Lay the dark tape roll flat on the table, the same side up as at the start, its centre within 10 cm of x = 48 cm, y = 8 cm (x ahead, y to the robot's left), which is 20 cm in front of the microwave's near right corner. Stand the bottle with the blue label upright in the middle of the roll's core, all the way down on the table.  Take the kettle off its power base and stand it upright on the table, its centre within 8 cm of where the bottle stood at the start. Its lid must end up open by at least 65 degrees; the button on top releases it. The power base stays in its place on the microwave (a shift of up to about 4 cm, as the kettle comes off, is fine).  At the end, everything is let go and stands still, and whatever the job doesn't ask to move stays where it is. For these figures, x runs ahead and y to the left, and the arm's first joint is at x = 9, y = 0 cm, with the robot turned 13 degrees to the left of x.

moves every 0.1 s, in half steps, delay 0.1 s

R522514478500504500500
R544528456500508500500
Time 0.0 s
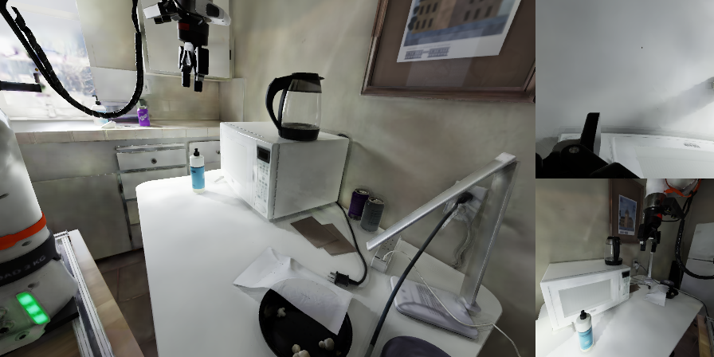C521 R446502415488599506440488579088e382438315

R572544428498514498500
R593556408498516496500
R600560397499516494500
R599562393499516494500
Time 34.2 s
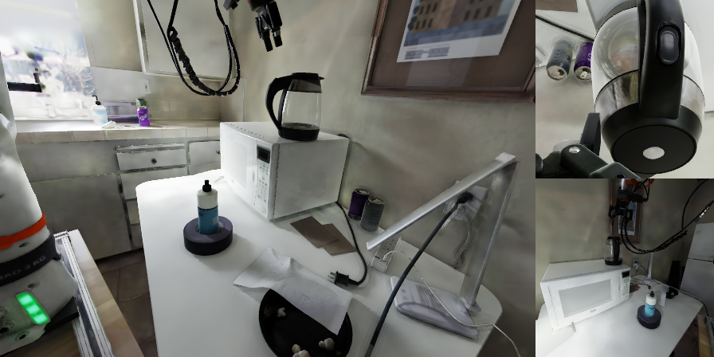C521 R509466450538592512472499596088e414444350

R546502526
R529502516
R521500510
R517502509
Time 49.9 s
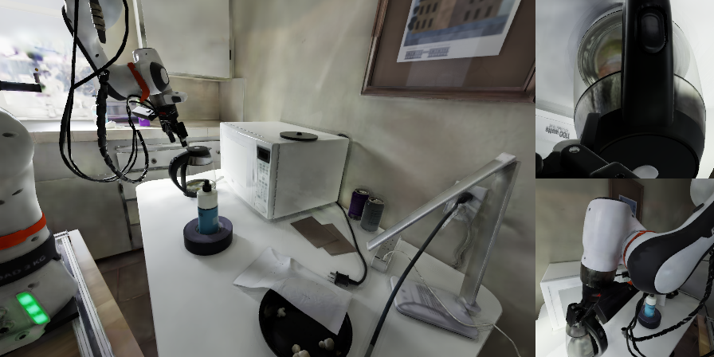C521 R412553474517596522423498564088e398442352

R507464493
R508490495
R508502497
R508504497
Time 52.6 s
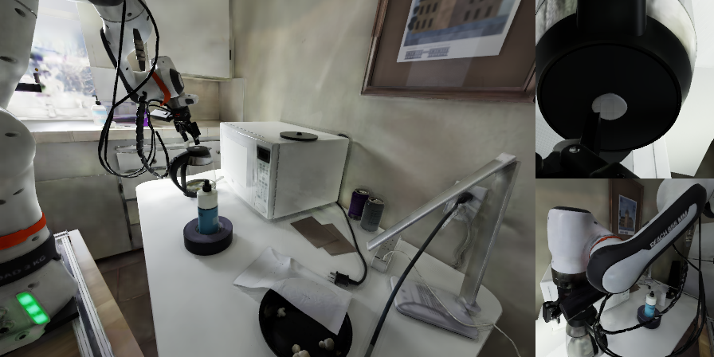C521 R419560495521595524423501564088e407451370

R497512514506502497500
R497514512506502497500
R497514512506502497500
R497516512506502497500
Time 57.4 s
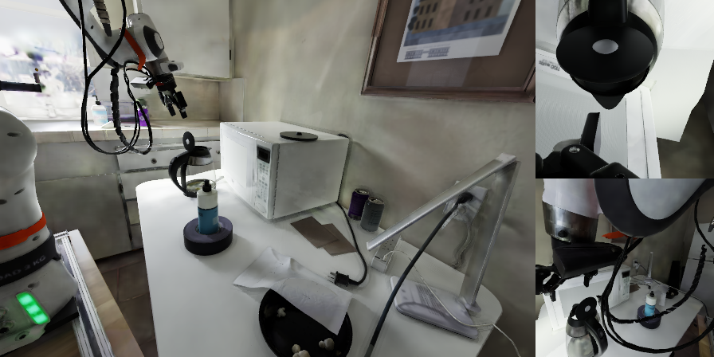C521 R410530486522594526424500565088e397441352

done
